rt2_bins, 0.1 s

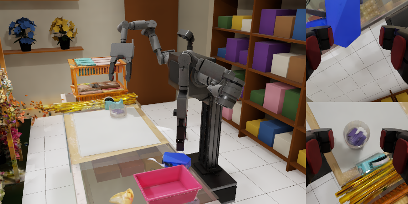R 520 -273 267, 25 44 -86, 87 -50 0, 106. L 385 541 116, 0 0 -100, -55 -84 0, 106. Base. Head 0 50. Camera 987 1737 832, -32 -88 -34, -94 35 0

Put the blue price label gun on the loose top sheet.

0 128 128 128 128 128 128 0 128 128 128 128 128 128 0 132 128 128 128 128
